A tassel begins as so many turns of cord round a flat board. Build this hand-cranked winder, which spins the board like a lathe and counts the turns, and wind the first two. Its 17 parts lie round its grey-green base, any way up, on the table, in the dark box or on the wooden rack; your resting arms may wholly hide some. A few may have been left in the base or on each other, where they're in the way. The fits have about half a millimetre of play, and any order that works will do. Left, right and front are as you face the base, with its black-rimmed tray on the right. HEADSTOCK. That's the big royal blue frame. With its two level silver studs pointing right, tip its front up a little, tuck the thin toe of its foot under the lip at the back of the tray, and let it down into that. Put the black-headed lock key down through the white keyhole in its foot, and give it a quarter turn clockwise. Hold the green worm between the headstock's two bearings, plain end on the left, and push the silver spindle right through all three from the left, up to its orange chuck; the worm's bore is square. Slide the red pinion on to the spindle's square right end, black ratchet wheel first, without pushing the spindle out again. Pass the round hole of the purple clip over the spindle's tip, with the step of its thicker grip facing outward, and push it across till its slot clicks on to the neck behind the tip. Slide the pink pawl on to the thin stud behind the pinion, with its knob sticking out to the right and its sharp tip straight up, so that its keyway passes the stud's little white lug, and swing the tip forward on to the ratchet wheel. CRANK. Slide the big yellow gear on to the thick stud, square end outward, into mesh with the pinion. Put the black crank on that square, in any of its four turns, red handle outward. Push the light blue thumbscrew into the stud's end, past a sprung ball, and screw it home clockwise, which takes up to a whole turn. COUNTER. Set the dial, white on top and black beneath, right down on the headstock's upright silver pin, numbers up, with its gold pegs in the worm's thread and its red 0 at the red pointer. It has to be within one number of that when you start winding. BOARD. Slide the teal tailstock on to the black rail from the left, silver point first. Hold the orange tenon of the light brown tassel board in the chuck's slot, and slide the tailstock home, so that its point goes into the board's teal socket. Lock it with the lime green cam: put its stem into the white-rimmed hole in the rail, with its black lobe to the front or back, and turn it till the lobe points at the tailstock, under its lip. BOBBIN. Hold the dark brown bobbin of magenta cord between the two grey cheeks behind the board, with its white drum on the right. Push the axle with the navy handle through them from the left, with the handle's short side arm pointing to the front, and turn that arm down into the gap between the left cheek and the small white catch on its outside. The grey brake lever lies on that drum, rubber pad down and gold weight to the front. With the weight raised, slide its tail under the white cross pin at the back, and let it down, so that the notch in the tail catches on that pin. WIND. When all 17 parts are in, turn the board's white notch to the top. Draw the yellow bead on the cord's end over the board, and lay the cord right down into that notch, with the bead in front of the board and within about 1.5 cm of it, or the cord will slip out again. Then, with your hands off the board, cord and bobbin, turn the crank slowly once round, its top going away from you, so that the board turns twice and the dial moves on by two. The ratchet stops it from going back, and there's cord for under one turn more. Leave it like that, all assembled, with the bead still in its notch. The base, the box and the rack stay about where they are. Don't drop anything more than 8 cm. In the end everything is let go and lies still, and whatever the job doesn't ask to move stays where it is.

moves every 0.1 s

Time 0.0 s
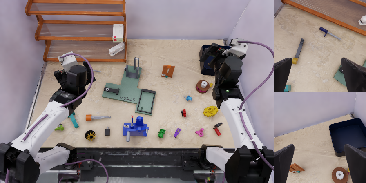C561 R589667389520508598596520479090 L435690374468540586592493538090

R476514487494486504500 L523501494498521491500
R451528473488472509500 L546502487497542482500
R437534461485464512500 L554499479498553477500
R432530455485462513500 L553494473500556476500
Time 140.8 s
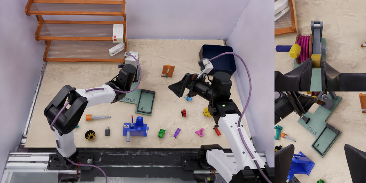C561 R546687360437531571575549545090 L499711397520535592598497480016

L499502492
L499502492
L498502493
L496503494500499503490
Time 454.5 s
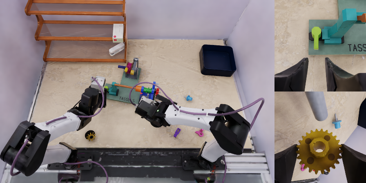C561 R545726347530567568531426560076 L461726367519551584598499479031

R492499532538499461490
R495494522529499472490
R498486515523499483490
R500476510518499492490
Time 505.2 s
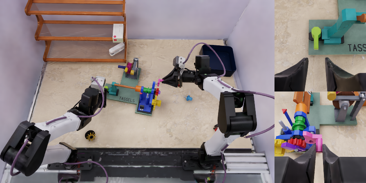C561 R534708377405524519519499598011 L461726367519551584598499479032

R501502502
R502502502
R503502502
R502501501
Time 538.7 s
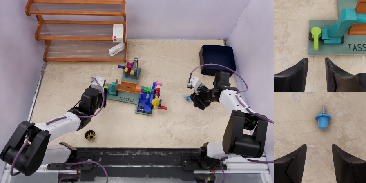C561 R580732361458582539557490582045 L461726367519551584598499479032

R493494510486513521500
R493492511487513521500
R492497510486513520500
R491500510486513519500
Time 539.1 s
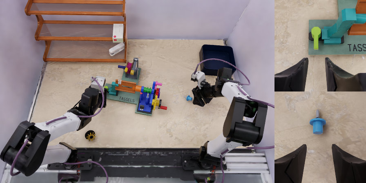C561 R580734364451580534567509574045 L461726367519551584598499479032

R486506513491509515500
R482509516496505511500
R481507514499502508500
R481505513501500506500
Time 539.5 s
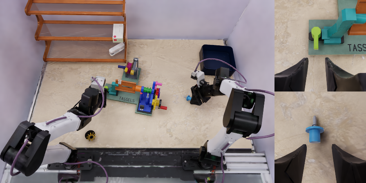C561 R578739366448579532571520568045 L461726367519551584598499479032

R483500508501499505500
R487497505501500505500
R490496503501500505500
R491496501500500505500
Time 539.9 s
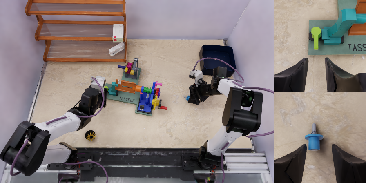C561 R577740368447578533571519568045 L461726367519551584598499479032

R491496500500499505500
R491497499500499505500
R492497499500499504500
R494498499499499503500
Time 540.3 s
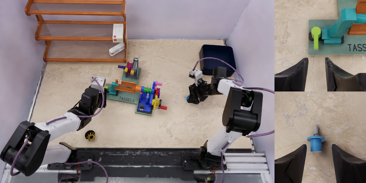C561 R575739368445577533570521569045 L461726367519551584598499479032

R496499499
hold
hold
hold
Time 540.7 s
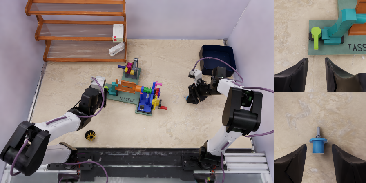C561 R574739368444576532569522569045 L461726367519551584598499479032

hold
R501499500500500500460
R501499500500500499460
R501499501500500499467
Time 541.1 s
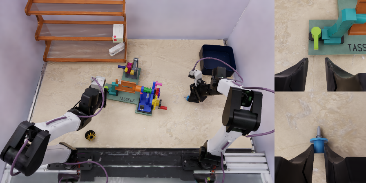C561 R574739368443576532569523569017 L461726367519551584598499479032

R501499501500500499484
R501499501501500499484
R501499501501500499484
R501499501
R501499501
R501499501
R501499501
R501499501
R501499501
R502499501
R502499501
R502499501
R502499501
R501499501
R501499501
R501499501
R501488500500501500490
R501477499
R495462496507495501490
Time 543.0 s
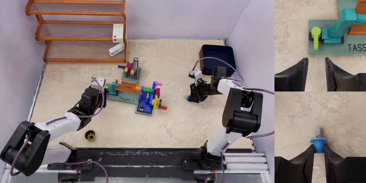C561 R574737368444576532569522569017 L461726367519551584598499479032

R489452495514490501490
R479457495532481501490
R468466496546472501490
R459482485551467502490
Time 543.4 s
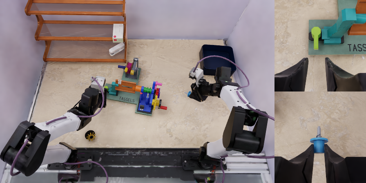C561 R570725365441567545559498581017 L461726367519551584598499479032

R457487482552465503490
R458484483553466503490
R459480484554466502490
R460479484553468501490
